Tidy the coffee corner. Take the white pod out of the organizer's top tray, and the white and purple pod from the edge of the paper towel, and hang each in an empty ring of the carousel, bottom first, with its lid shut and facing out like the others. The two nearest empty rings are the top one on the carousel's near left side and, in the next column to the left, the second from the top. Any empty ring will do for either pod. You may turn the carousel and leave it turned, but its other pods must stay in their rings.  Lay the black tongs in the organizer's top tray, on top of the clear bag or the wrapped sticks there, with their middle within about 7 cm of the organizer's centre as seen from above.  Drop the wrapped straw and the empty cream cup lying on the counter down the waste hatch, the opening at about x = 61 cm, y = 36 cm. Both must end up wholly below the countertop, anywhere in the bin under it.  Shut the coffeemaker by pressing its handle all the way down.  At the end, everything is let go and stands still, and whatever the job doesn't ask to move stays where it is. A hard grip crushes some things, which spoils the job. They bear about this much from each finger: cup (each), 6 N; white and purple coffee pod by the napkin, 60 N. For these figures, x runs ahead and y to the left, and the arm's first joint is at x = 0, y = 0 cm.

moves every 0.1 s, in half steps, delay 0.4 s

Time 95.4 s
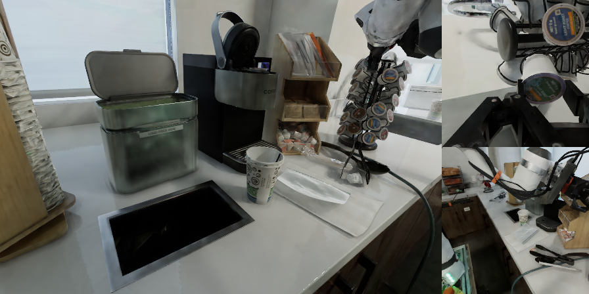C525 R631501448545543579478590463048e635437293

R513508510
R514508512
R512508512
R512508512
R514508512
R514508512
R514508512
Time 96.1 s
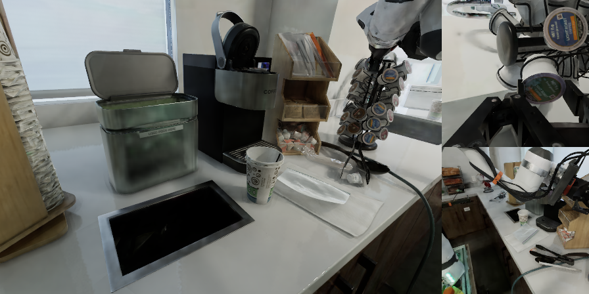C525 R634502450545543578478590463048e635437294

R511506510500502498500
R505502507
R503502505
R504502503
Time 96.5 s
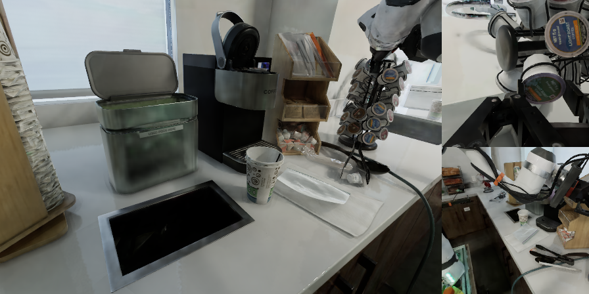C525 R636504451545543578478590463048e634438296

R506502501
R506502501
R506502501
R506502499
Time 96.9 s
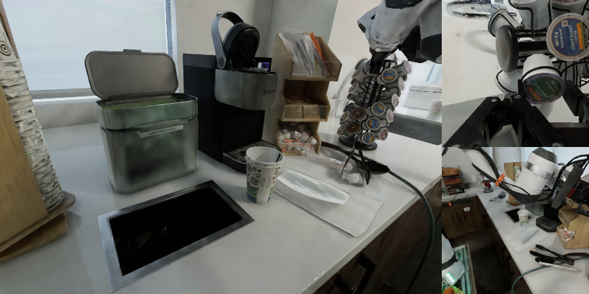C525 R636504452545543579479590463048e634438296

R506502499
R506502499
R506502499
R506502499500502500512
R504502499500502500512
R502502498500500500510
R494498499
R488494498
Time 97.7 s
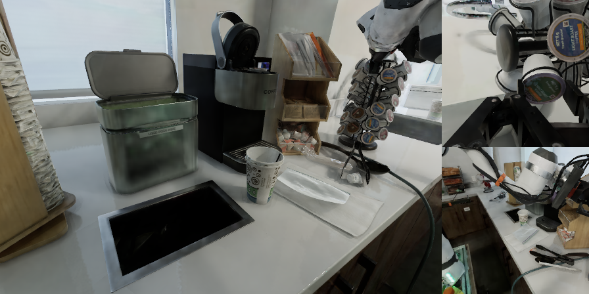C525 R637504452546542578479591463054e634438297

R488494498
R488494498
R488494498
R490496496
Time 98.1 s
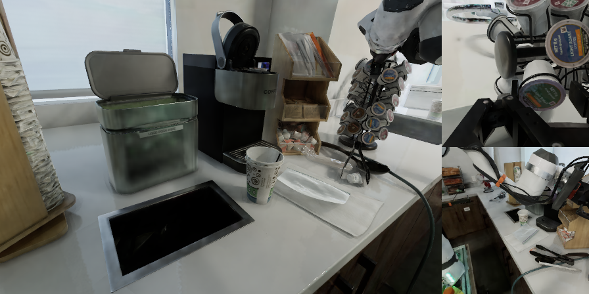C525 R638504453547542578479591463060e633438297

R494496497
R497498495
R501498496
R501500496
R501502496
R501504496
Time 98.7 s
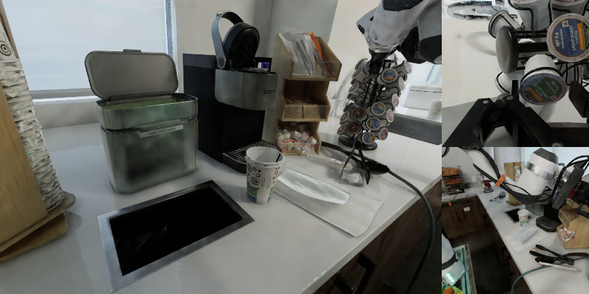C525 R637504453546542578479591463060e633438297

R501504496
R501504496
R501504496
R501504496
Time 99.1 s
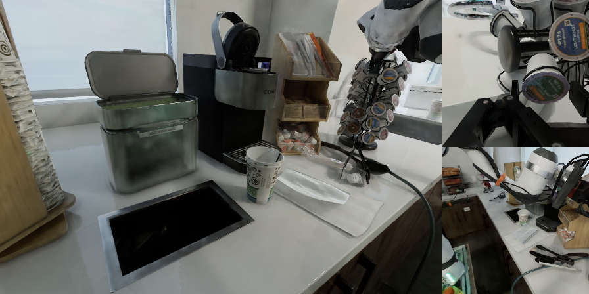C525 R637503453545542579479591464060e634438297

R501502496
hold
hold
hold
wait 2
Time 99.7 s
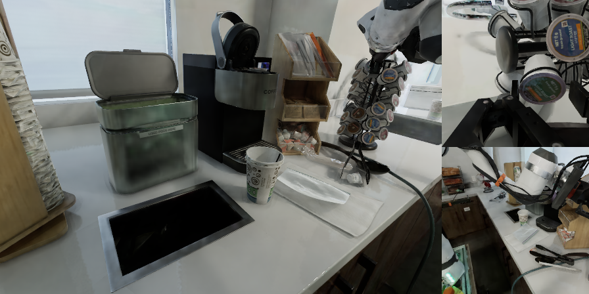C525 R637504452545542578479591463060e634438297

hold
R487490478500502502500
R475478453499504504500
R469472438499506504500
R474484433495514515500
R482502434494524527500
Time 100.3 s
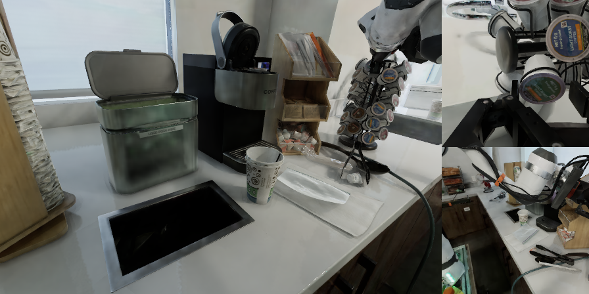C525 R636504452545543579479590463060e635438295

R491518440490530537500
R497528445489534541500
R496532449489536543500
R494532450489536543500
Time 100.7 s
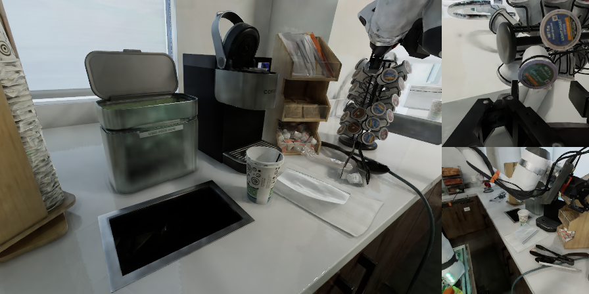C525 R631501445545545577472589464060e637436291

R491532452489536545471
R491530452491536545471
R490530452491536545474
R490530450491538545483
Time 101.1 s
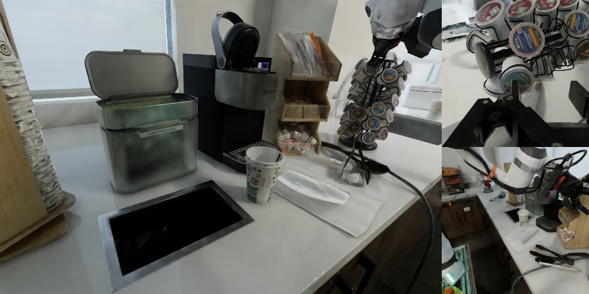C525 R630504438545558568448579466060e639435287

R488532449489538545493
R486534451489538545500
R483536453489538543500
R481540452489538541500
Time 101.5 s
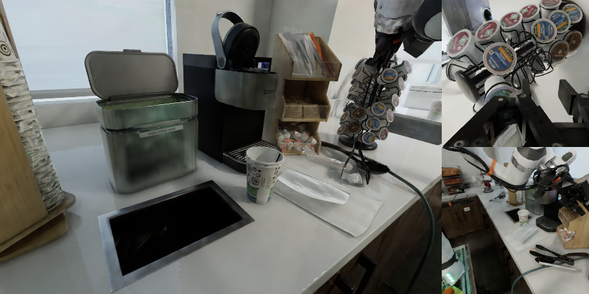C525 R629508432541570558427564474031e640435286

R479544454488540539500
R479546454486542538500
R474550457484544536500
R472552459484544536500
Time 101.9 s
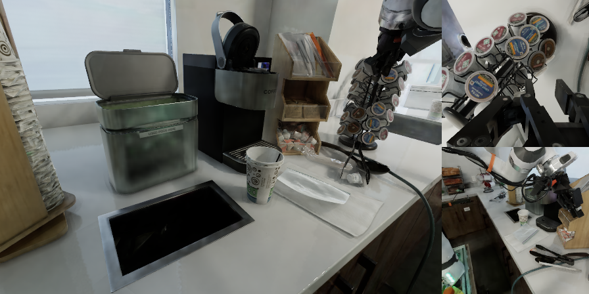C525 R627513425534581548412545486031e641434284

R470558463482546534500
R467564466483546532500
R466570472481548527500
R463574476480550525500
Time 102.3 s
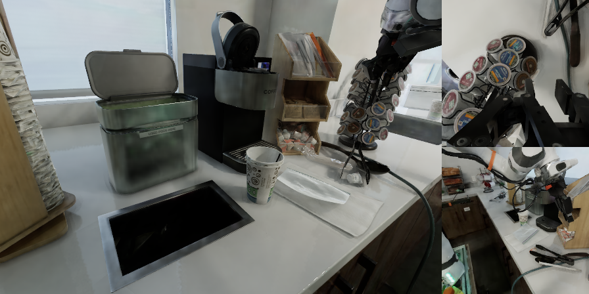C525 R624519419526589537404528502031e641434284

R461576478478550525500
R461576480478550525500
R460572483478550523500
R462570486478550523500
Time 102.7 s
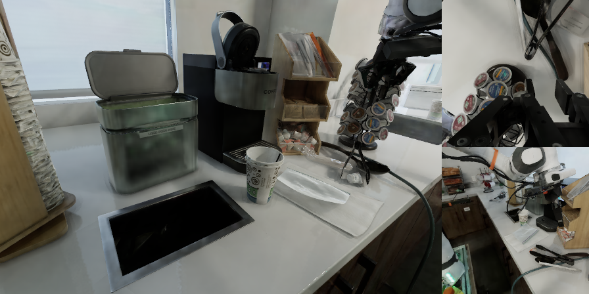C525 R619529412518596524404512524031e639435287

R463570488478550523500
R465572490478548521500
R474578496483540518500
R483576503486530512500
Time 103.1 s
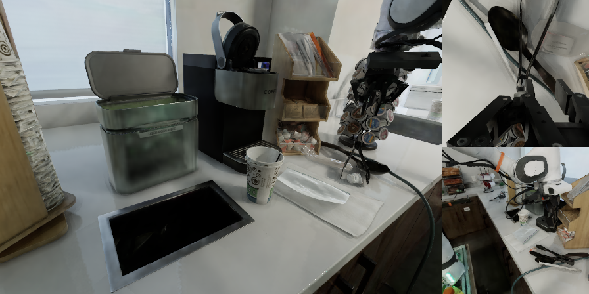C525 R613540407509599511410503544031e636436291

R489570508491522509500
R492562513495516505500
R494554515497512504500
R496546514500510502500
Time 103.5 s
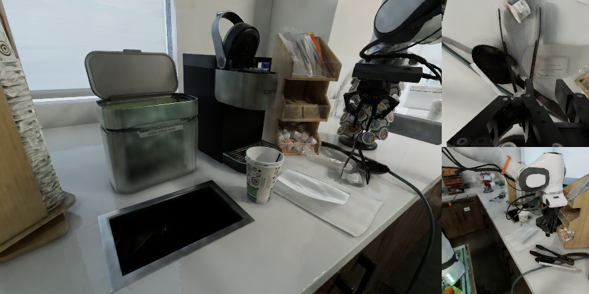C525 R609550404502600502418500558031e632438295

R496540514500508502500
R496534514502506502500
R494530513501506504500
R494530511499506504500
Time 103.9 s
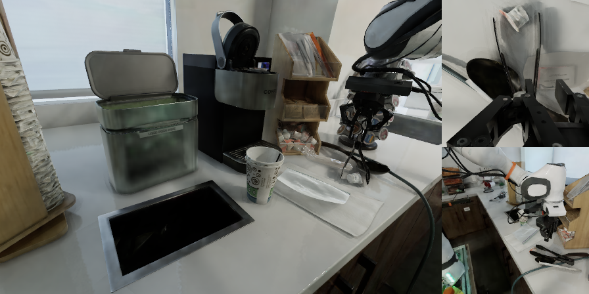C525 R609557404501600500421501561031e629440298

R496530512499506504500
R496528512499506504500
R496524514
R496518512
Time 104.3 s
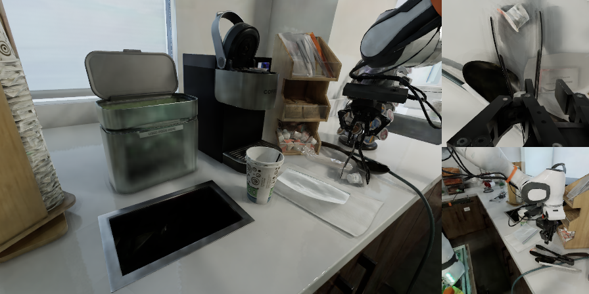C525 R608561404501600500421501562031e628441300

R496514514
R496510512
R496510512
R496510512
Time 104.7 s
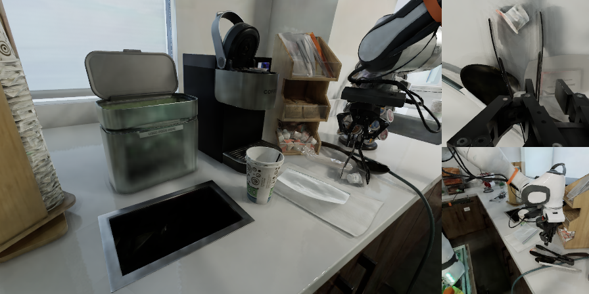C525 R608563404501600499422501562031e627441301

R498510512
R498508510
R499504508
R499498508
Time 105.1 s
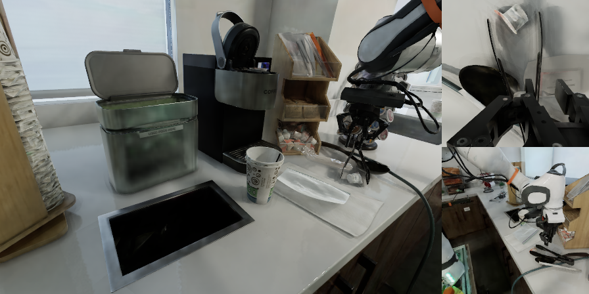C525 R608563404500600499423500563031e627441301

R499496506
R499496504
hold
hold
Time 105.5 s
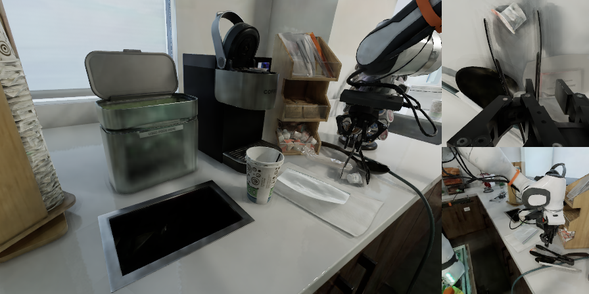C525 R608565405499600499423500564031e626442302

hold
hold
R501520494
R501536494498502500500
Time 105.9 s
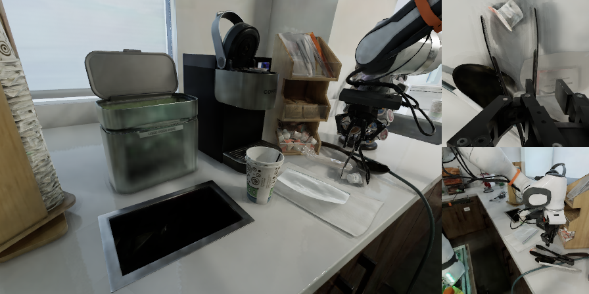C525 R608564406499600500423500564031e626442303

R501544492
R503548494
R502544498
R502536498
R503530496504502499500
R501524496
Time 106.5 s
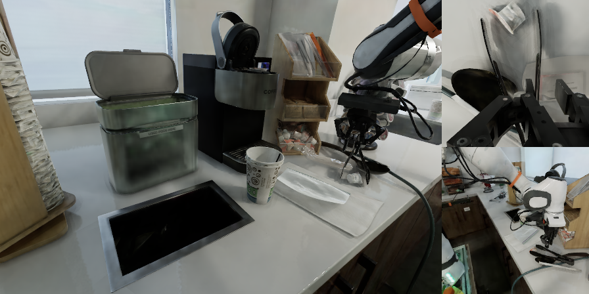C525 R608569405500600498423501564031e625443305

R501518494
R501516494
R501518494
R501518494
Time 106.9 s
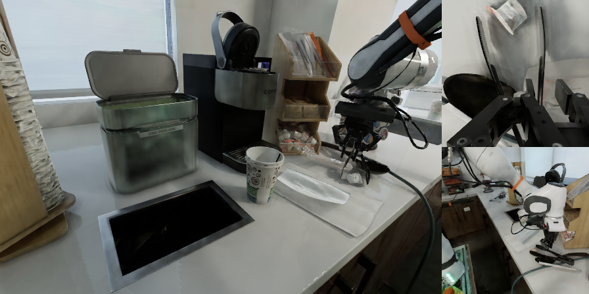C525 R608574405500600498423502564031e623445307

R501514494
R501510494
R501504494
R501502494
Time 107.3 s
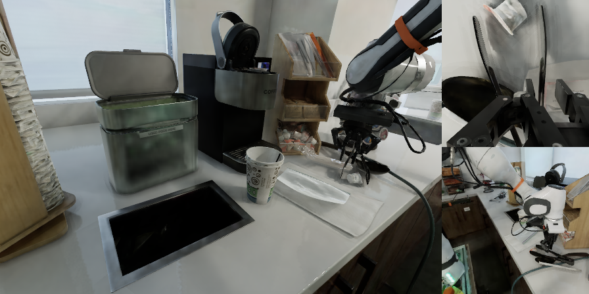C525 R608576405501600498424502565031e622446308

R501500492
R501498492
R499496494
R499494494
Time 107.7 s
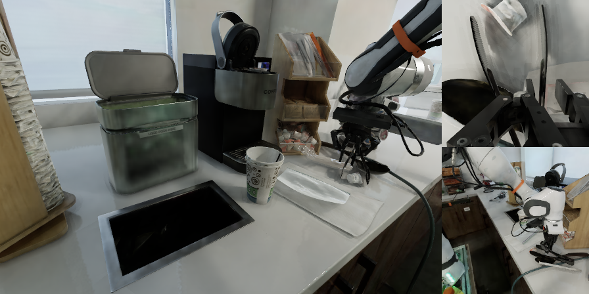C525 R608577405501600499424501565031e622446308

R499492496
R499494496
R498496498
hold
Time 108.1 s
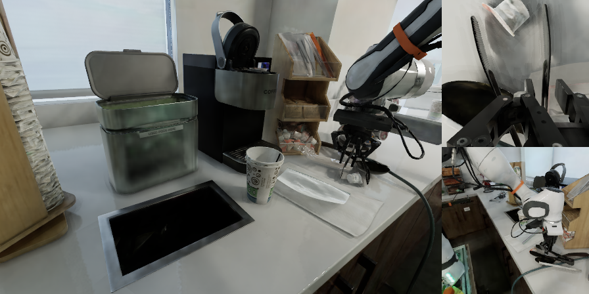C525 R608578405501600500424501565031e622446308

hold
hold
hold
R502502502500500500470
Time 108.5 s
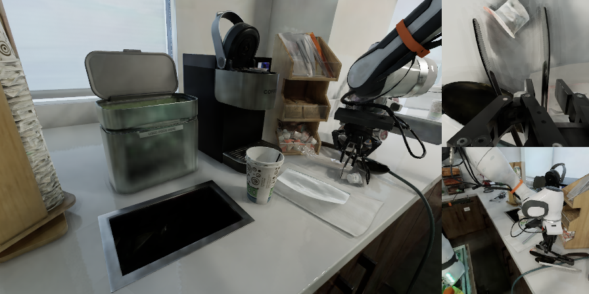C525 R608577404500600500424500565031e622445307

R502502502500500500470
R502502502500500500473
R502502502500500500482
R502502502500500500492
R502502502
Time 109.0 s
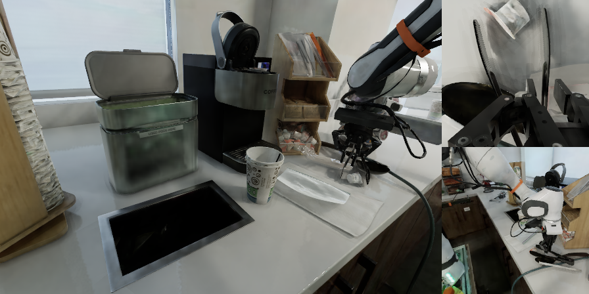C525 R608577404500600500424500565013e622445307

R502502502
R502502502
R502502502
R502502502
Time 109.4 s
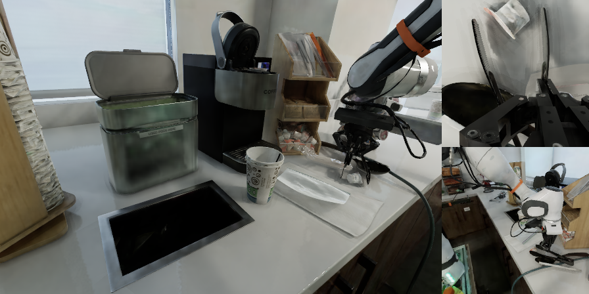C525 R608577404500600500424500565005e623445306

R500502502
hold
R500462502
R500424502
R495382495504494499496
R492352485509490497496
R481334467517482495496
R469330451526476492496
R464336433530470491496
R464342423532468493496
R464346423533468493496
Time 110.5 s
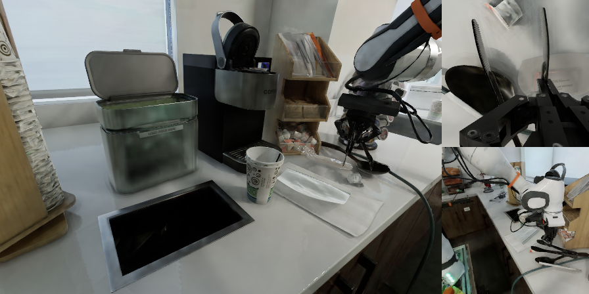C525 R607561407500600505420497560005e629441299

R467348426535468494496
R466350434535468494496
R467354442535468494496
R465366468532472493496
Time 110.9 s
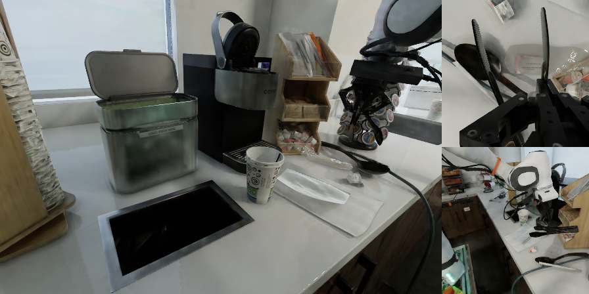C525 R599535400502597524409491542005e642434281

R465378492530476493496
R460394532523480494496
R453406567519482493496
R451420589515486492496
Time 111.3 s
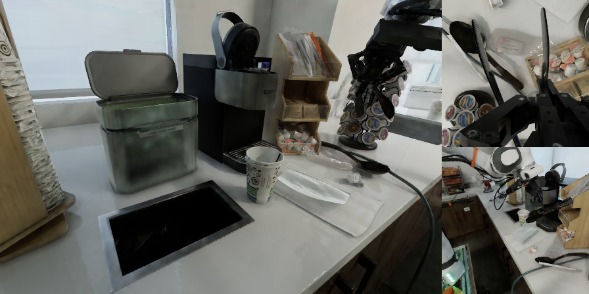C525 R593515395498592540404487525005e651433269

R450434599513488492496
R447446603509492491496
R456464582507494495496
R456462582507494497496
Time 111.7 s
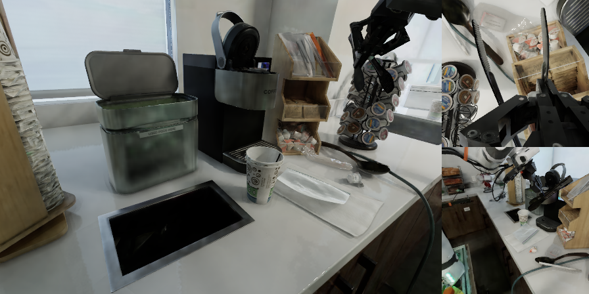C525 R587500399494587549402486514005e653433267

R456458584507494497496
R453450590507494497496
R460458575507496497496
R457458576507494497496
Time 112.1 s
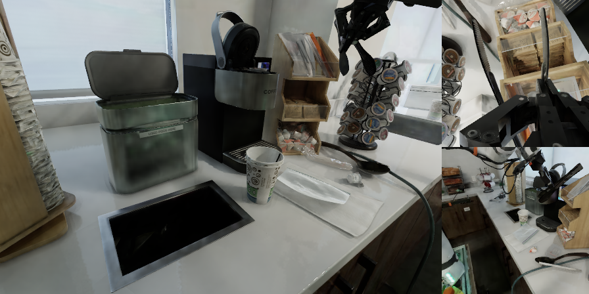C525 R581493411494584553401488509005e645433275

R457458580507494495496
R453452588507494495496
R462460573505496497496
R461472579505496497496
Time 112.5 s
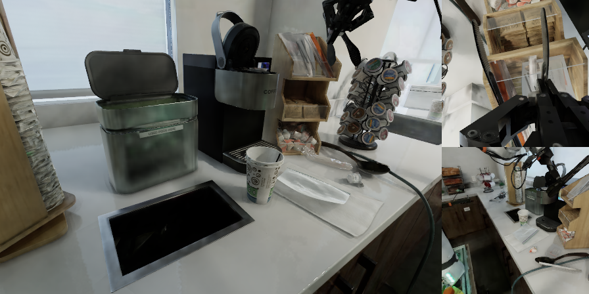C525 R576488420493583556401488506005e640434280

R465482581503498494496
R466484584503498494496
R473488569
R480496562
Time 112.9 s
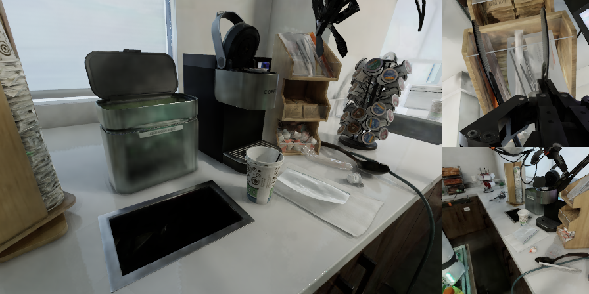C525 R571483429491581558401488502005e633435287

R486502552
R488504549
R491504543
R492502537
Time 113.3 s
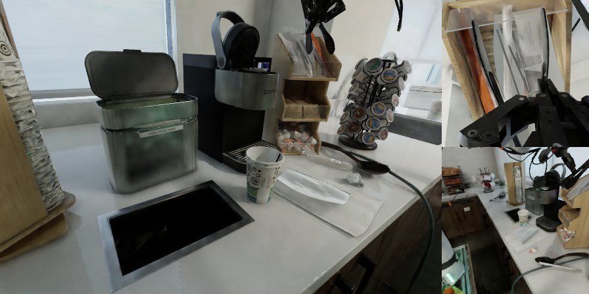C525 R567482438490580560401488500005e627438294

R493500531
R492500527
R492500525
R492500525
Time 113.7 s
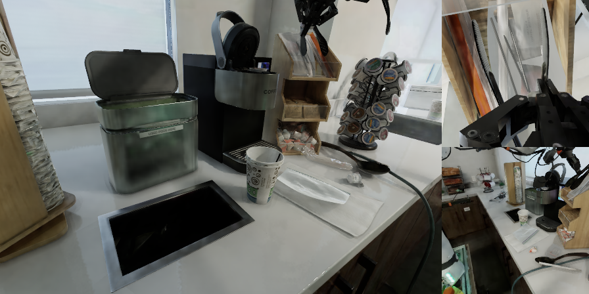C525 R566484444491580560401488500005e624441298

R495500521
R495498515
R496496512
R495496507
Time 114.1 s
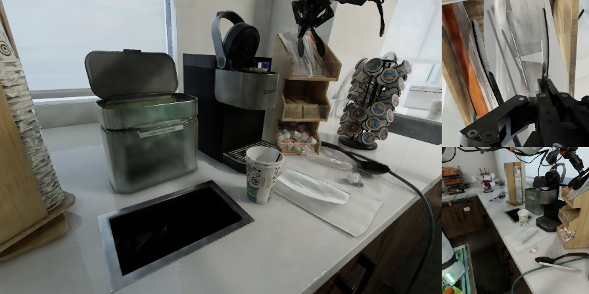C525 R565485447491580560401488500005e622442301

R495494503
R497496504
R497498504
hold
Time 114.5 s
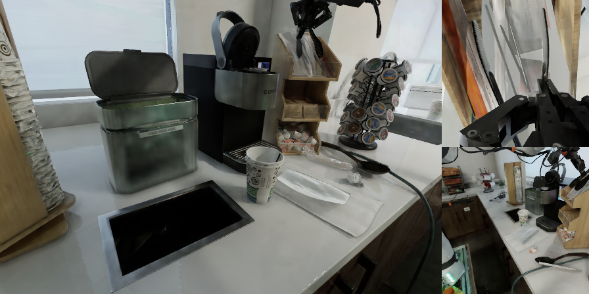C525 R565485448491580560401489500005e621443302

hold
hold
hold
hold
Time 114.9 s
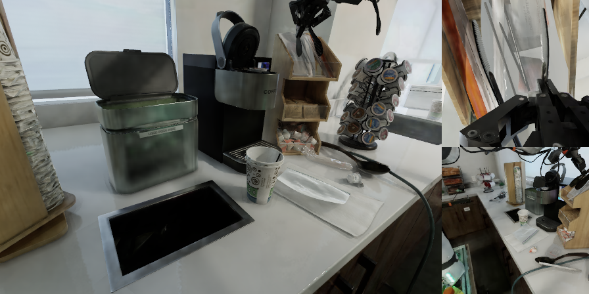C525 R564484449492580559401490501005e620444303

R501500496
hold
hold
hold
